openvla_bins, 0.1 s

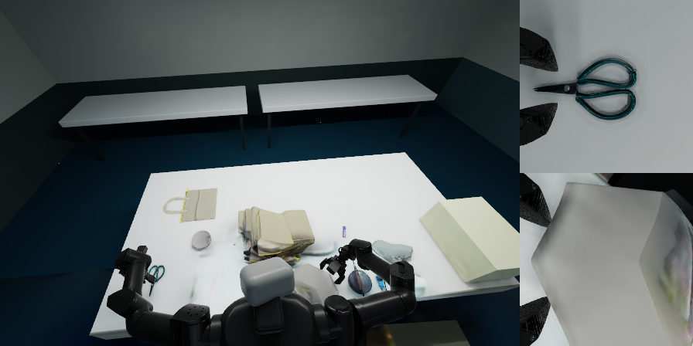R 407 630 1216, -25 80 54, -64 -56 53, 87. L -657 645 1184, 2 71 70, 100 -3 0, 42. Camera 1349, -3 -68 -73

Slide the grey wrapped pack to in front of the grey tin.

125 131 125 127 130 132 244 128 128 128 128 128 128 115
